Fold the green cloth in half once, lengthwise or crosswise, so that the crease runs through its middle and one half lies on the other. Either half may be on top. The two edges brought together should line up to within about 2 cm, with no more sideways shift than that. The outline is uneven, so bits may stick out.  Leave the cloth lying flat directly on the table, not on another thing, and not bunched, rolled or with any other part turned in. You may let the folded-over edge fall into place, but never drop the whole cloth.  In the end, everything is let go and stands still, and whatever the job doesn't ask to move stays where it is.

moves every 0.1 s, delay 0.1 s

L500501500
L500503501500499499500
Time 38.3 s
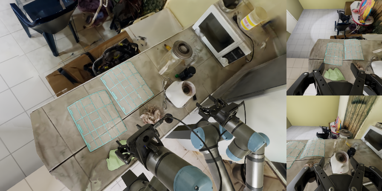C569 R638675299464558573586490550087 L530645249468587538577501563088

L501507502500497497500
L502511503499495496500
L503516504498493495500
L504520505498492494500
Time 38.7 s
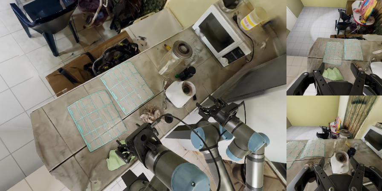C569 R638675299464558573586490550087 L530648250470588536575498567088

L505523506498491493500
L507526506497489492500
L508528506496488492500
L509532505496486491500
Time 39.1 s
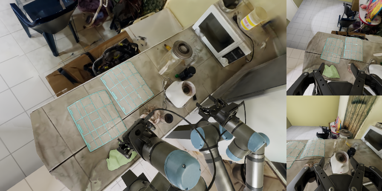C569 R638675299464558573586490550087 L532656252474592530565494575088

L510534505495485492500
L512537505494484492500
L514538505493483493500
L516540503493482493500
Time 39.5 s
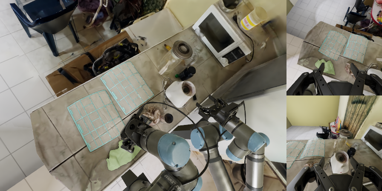C569 R638675299464558573586490550087 L536668254479596520549493587088

L517540502492481494500
L519541500492481495500
L520542499491481497500
L521543497491480499500
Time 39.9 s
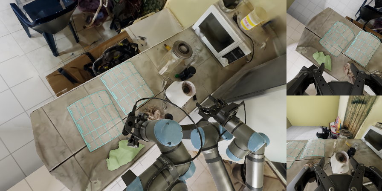C569 R638675299464558573586490550087 L541681255482598508530498595088

L521542496490480500500
L521541494490480502500
L522540492490480503500
L522539490490481505500
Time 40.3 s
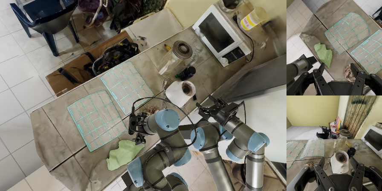C569 R638675299464558573586490550087 L550698253483598490502511599088

L522538488491481507500
L522537487491482509500
L521535486492482510500
L520533485492484511500
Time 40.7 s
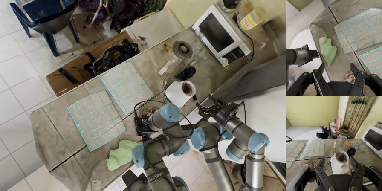C569 R638675299464558573586490550087 L558711249479594474477521595088

L519531483493485512500
L518529482493486513500
L516527482495486514500
L515525482495488515500
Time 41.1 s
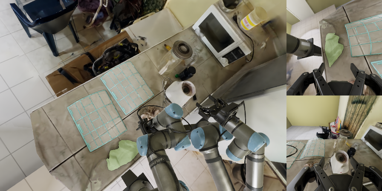C569 R638675299464558573586490550087 L565723243472588461456524586088

L514523482497489515500
L512521483497491514500
L511519483498491514500
L509517485499493514500
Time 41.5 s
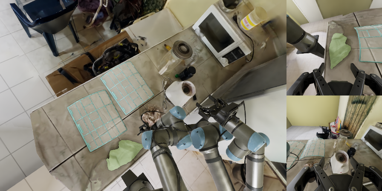C569 R638675299464558573586490550087 L569731237462580452440518578088

L508515485500494513500
L507513487500495512500
L506512488500495511500
L505510490500496510500
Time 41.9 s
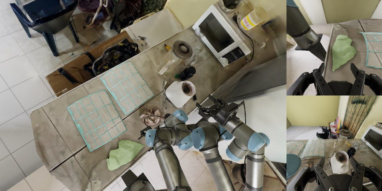C569 R638675299464558573586490550087 L573736232454572449432509573088

L503508491501497508500
L503506493501498506500
L502504494500499505500
L502503497500499503500
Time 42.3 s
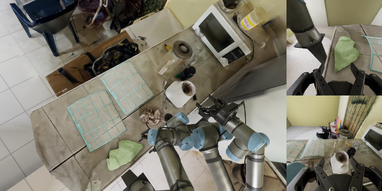C569 R638675299464558573586490550087 L574739229449568447429501570088

hold
hold
hold
hold
